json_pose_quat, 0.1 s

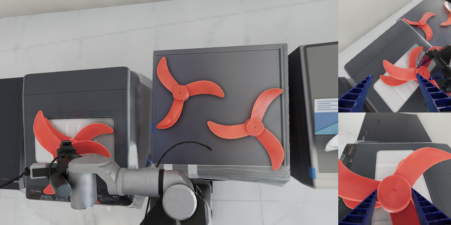R 328 307 238, 9 81 -58, 99 -1 14, 67. L 400 416 433, 50 -45 -74, -67 -74 0, 88. Camera 453 -238 894, 6 20 -98, 2 -98 -20
{"right": {"position": [0.328, 0.307, 0.238], "rotation": [0.278, -0.609, -0.646, -0.367], "gripper": 0.067}, "left": {"position": [0.400, 0.416, 0.433], "rotation": [0.128, 0.870, -0.334, 0.338], "gripper": 0.088}}

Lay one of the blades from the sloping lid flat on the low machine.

{"right": {"position": [0.330, 0.300, 0.241], "rotation": [0.287, -0.616, -0.633, -0.371], "gripper": 0.026}, "left": {"position": [0.400, 0.416, 0.432], "rotation": [0.120, 0.873, -0.332, 0.335]}}
